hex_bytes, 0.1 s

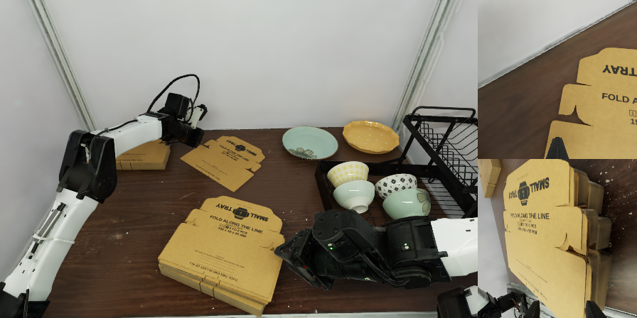R 85 537 322, -61 65 45, 62 75 -25, 39. L -158 599 826, 28 69 66, 86 12 -49, 0. Camera 654, -1 65 76, 100 2 0

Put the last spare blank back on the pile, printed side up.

8008008008008008009277768448507E37C180FFFF
